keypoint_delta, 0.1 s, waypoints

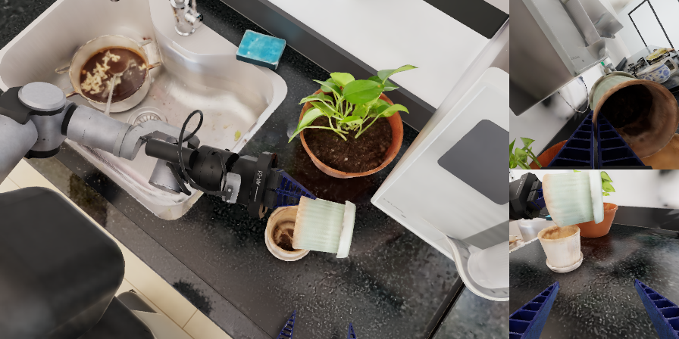R 124 885 12, 21 19 96, 98 -1 -22, 102. L 99 787 218, 90 -25 -37, -20 52 -83, 6. Camera 971, 0 94 33, 100 0 0

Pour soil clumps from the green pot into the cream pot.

R500500500496499502505499500 L517501496500496504498502494
